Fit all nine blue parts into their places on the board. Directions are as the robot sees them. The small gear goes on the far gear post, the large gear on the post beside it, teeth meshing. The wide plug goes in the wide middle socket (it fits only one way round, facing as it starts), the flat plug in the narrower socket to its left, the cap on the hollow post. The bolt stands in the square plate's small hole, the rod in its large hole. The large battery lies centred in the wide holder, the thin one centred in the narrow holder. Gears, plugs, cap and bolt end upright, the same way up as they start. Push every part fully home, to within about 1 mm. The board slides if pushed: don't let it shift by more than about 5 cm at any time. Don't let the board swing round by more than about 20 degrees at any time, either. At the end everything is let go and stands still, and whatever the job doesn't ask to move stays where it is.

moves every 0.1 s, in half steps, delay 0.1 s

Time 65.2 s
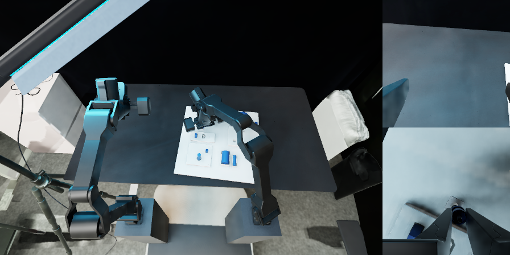C557 R509707386492597523595501530010 L439646375498562578600501501085

hold
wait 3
R500504500
R500506500
R500508500
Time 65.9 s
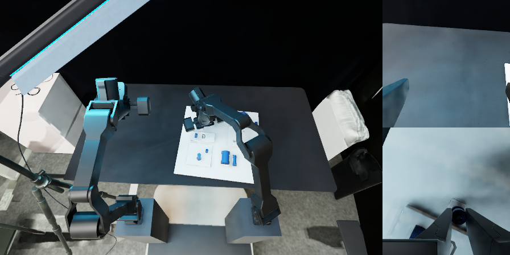C557 R509707386492597523595501530010 L439646375498562578600501501085

R500510500
R500510500
R500506500
hold
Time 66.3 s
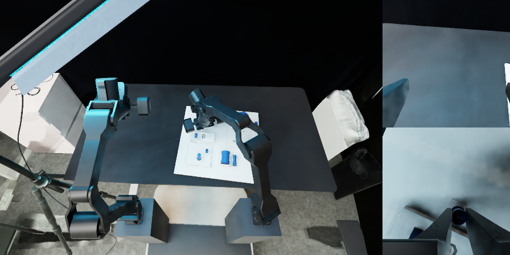C557 R509709386492597523595501530010 L439646375498562578600501501085

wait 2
R500502500
R499506502
R499506502
hold
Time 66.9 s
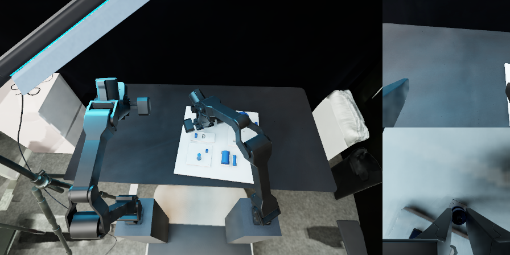C557 R509710386492597523595500530010 L439646375498562578600501501085

R500502500500502500514
R500500500500500500514
R500498500500500500513
R501494498
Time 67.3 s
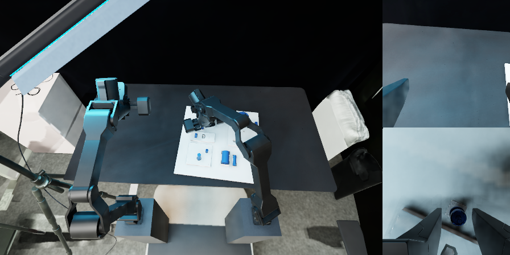C557 R509710386492597523596500529024 L439646375498562578600501501085

R500484500
R500474500
R499468502502500501523
R500466500502500501523
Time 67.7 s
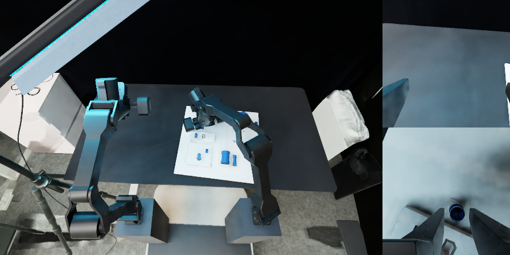C557 R509707386493597523596500529028 L439646375498562578600501501085

R500478500500500500511
R498490499
hold
hold
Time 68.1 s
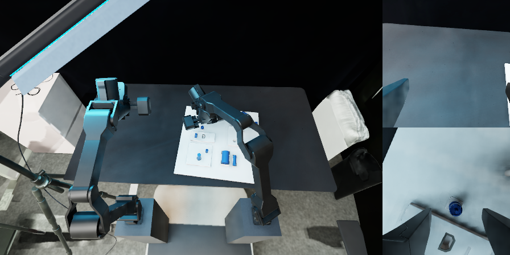C557 R509704386492597523596500529045 L439646375498562578600501501085

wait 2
R520500515503504503500
R576506551511516506500
R648510581521530507500
R702512589530538506500
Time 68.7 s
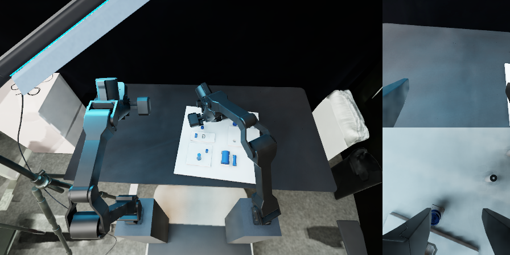C557 R519704392491596528597502523045 L439646375498562578600501501085

R721508572531538502500
R697504543528534499500
R632502517518522497500
R554500503507508498500
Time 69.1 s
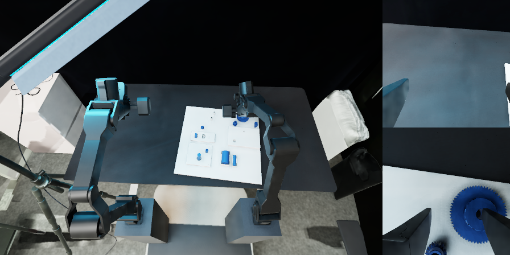C557 R559706404500588547600501498045 L439646375498562578600501501085

R509500499
hold
hold
hold
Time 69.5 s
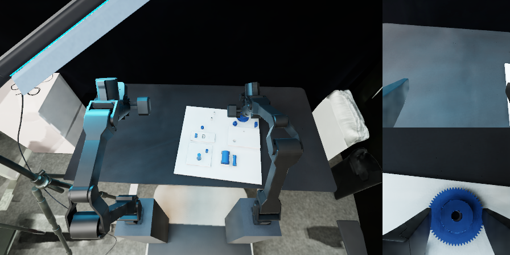C557 R562706404501587549600500496045 L439646375498562578600501501085

hold
R500510500
R499520502
R502522501
R500518500
R500512500
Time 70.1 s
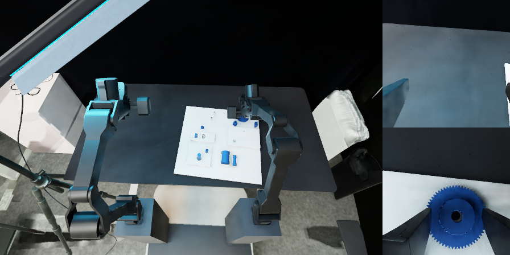C557 R562709404501587549600500496045 L439646375498562578600501501085

R498510499
R500504500500500500460
R501502498500500500460
R500502500500500500469
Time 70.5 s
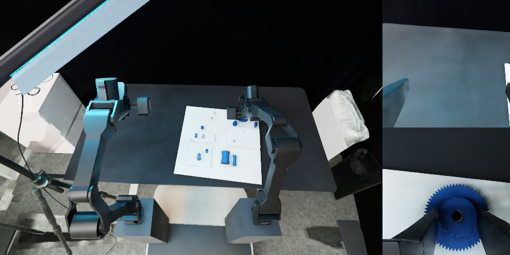C557 R562710404501587549600501497030 L439646375498562578600501501085

R500502500500500500472
R500500500500500500472
R500500500500500500472
R500488500
R500476500
R500470500
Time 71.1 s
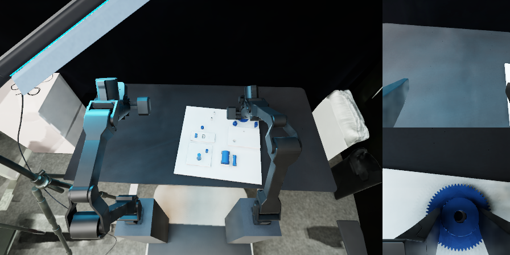C557 R562710404501587549600501497029 L439646375498562578600501501085

R500468500
R501468498
R501476498
R502488501
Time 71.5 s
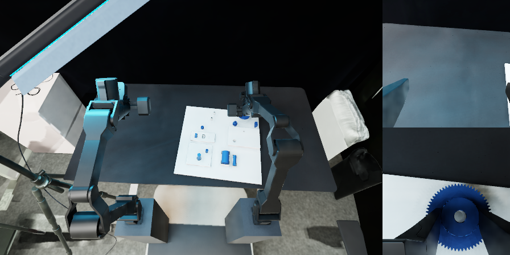C557 R562704404501587549600501497029 L439646375498562578600501501085

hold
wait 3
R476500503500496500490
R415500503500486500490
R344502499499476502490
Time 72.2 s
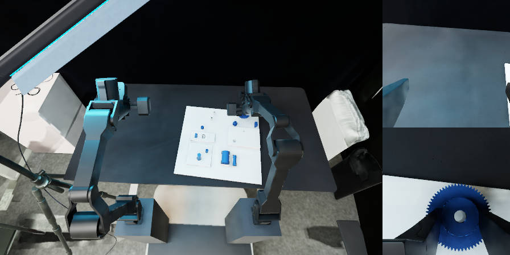C557 R559703405500587549600500499029 L439646375498562578600501501085

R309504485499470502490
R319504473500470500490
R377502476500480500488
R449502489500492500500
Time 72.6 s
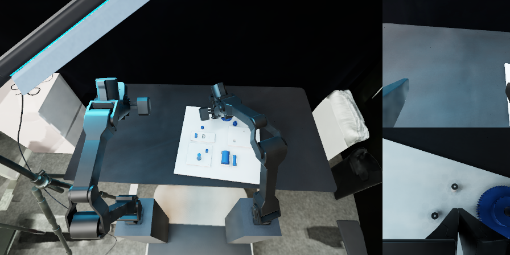C557 R524703401490587548598501519000 L439646375498562578600501501085

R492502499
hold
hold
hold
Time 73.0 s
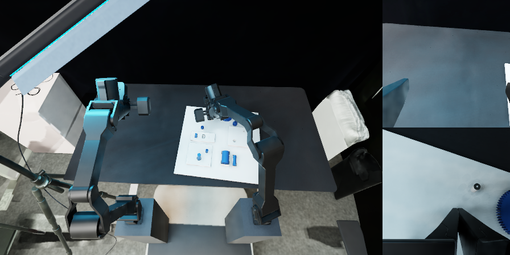C557 R521704401489587548598501520000 L439646375498562578600501501085

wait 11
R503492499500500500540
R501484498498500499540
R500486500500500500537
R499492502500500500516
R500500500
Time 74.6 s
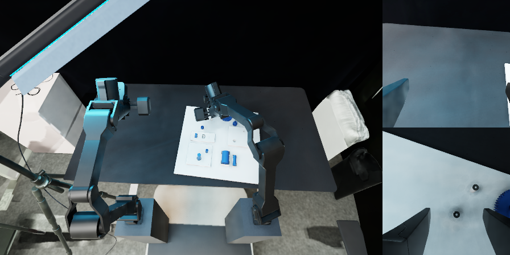C557 R521702401490588547598501520047 L439646375498562578600501501085

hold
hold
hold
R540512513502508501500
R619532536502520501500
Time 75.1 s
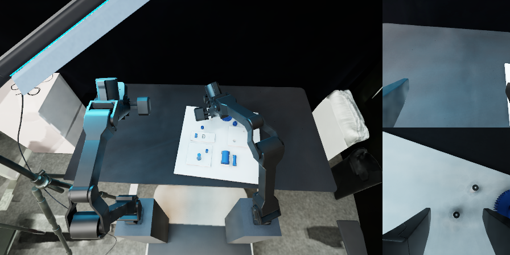C557 R522702401490588547598501520046 L439646375498562578600501501085

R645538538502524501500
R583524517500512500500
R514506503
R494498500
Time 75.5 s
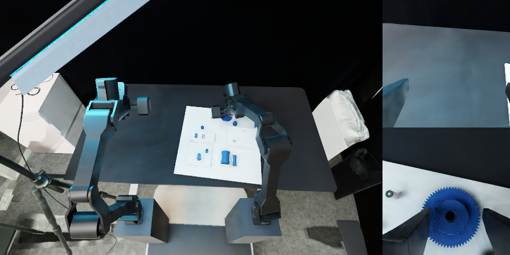C557 R542707406496587549600500508046 L439646375498562578600501501085

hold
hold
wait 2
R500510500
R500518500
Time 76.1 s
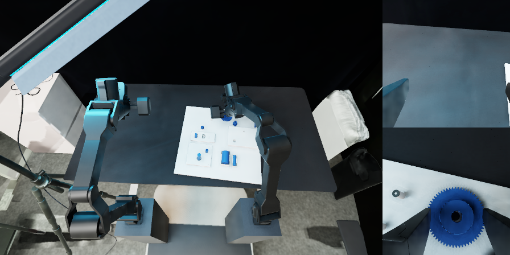C557 R541707406495587549600501509046 L439646375498562578600501501085

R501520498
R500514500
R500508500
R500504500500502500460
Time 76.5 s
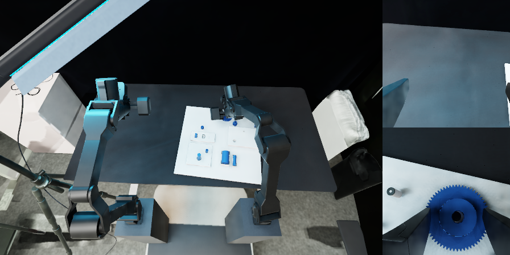C557 R541710406495587549600501509046 L439646375498562578600501501085

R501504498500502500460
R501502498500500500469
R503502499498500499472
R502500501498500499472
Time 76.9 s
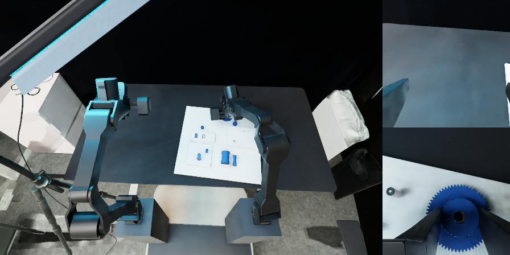C557 R541711406495587549600501508029 L439646375498562578600501501085

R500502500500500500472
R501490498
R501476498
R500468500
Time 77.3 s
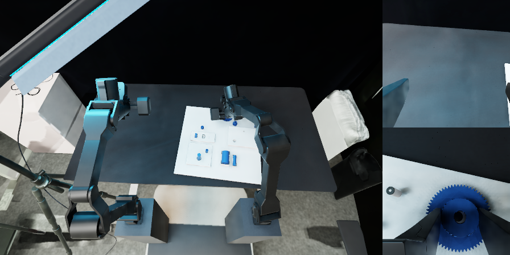C557 R541710406495587549600501508029 L439646375498562578600501501085

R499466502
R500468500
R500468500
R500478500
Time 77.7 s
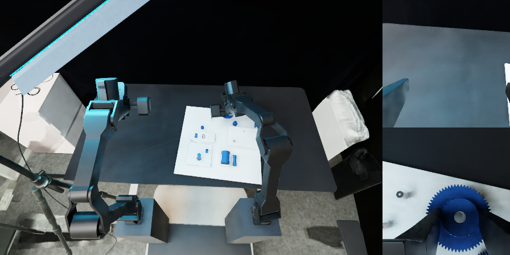C557 R541704406495587549600501508029 L439646375498562578600501501085

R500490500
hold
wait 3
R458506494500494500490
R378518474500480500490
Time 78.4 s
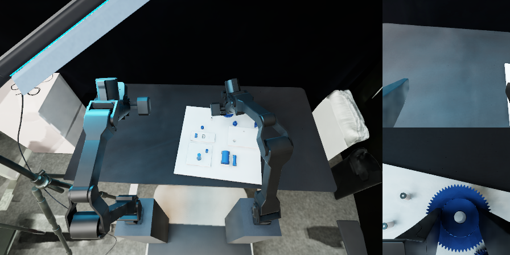C557 R540702406495587549600501509029 L439646375498562578600501501085

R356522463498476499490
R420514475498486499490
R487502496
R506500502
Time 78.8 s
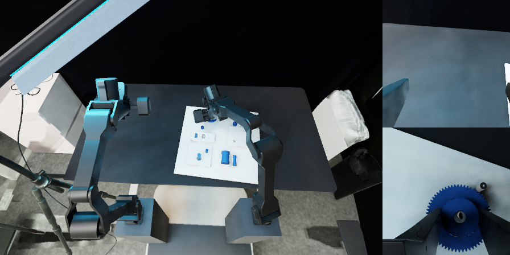C557 R520705401489588547598501521029 L439646375498562578600501501085

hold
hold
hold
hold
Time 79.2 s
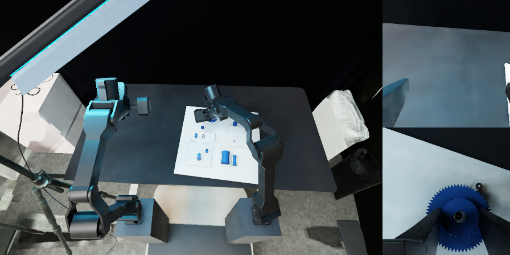C557 R521705401490587547598501520029 L439646375498562578600501501085

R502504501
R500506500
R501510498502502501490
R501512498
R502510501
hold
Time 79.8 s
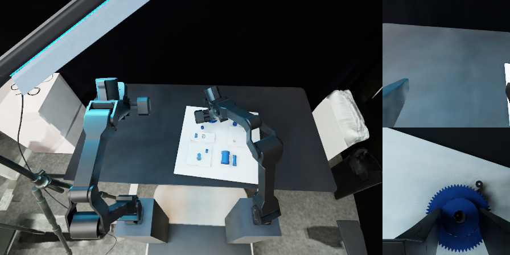C557 R521707401490587548598501519029 L439646375498562578600501501085

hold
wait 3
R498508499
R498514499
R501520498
